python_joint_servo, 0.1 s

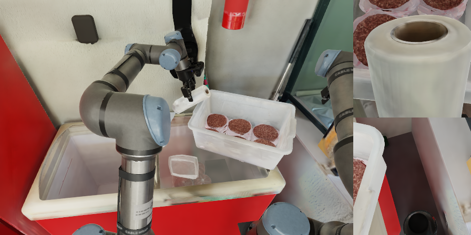R joints -120 -76 -101 -76 94 -13, 345 -631 372, 29 -9 -95, -29 -96 0, 88. L joints -107 -120 -63 -88 71 98, 608 -112 262, -10 -31 -95, -91 41 -4, 66. Camera -204 62 856, 74 -8 -67, -11 -99 0
right.servo_j([-2.094, -1.321, -1.762, -1.325, 1.640, -0.222])
right.gripper.move(0.088)
left.servo_j([-1.864, -2.093, -1.091, -1.533, 1.247, 1.707])
left.gripper.move(0.066)

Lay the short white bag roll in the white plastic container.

left.servo_j([-2.181, -2.148, -0.906, -1.635, 1.712, 1.463])
left.gripper.move(0.026)
